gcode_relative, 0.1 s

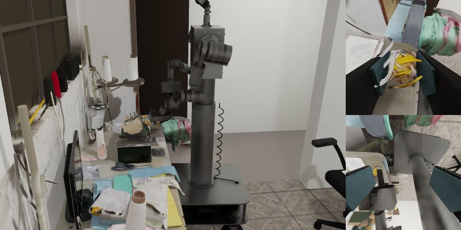R 219 -255 155, -5 34 -94, -99 -14 0, 81. L 326 -135 37, 22 -68 -70, -95 -31 0, 34. Base. Camera 241 1916 841, -1 -94 -34, -100 1 0

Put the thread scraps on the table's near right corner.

T1 G91 G1 X0.5 Y0.4 Z-2.6 A0.2 B0.0 C-0.1 S81.6
T2 G91 G1 X0.5 Y-2.8 Z-4.2 A0.0 B0.0 C0.0 S31.8
